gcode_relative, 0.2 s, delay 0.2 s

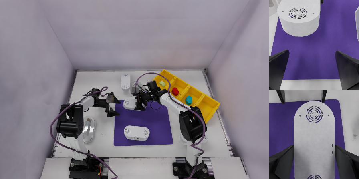R 377 28 108, 0 84 -54, 100 1 1, 70. L 351 142 82, 3 -96 -28, -100 -5 3, 86. Camera -83 6 989, 55 3 -84, 4 -100 -1

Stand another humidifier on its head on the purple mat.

T1 G91 G1 X0.2 Y-0.2 Z0.7 A0.0 B0.2 C-0.1 S29.7
T2 G91 G1 X-0.4 Y-0.2 Z-0.6 A-0.4 B0.3 C0.0 S87.0
